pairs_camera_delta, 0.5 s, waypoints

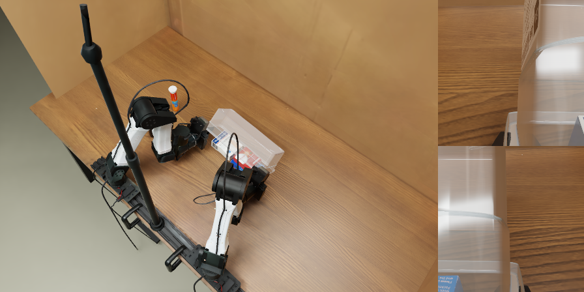R 179 113 1408, 68 -46 57, 71 59 -38, 8. L -36 -74 1523, 69 -45 56, 70 61 -37, 8. Camera 1302, 0 -53 -85

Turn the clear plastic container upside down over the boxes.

R: position x=-1 y=+1 z=+0 rotation rx=-0.3 ry=+0.1 rz=+0.0 grip=-8 | L: position x=-3 y=+3 z=+3 rotation rx=-0.6 ry=-0.6 rz=-0.1 grip=-8
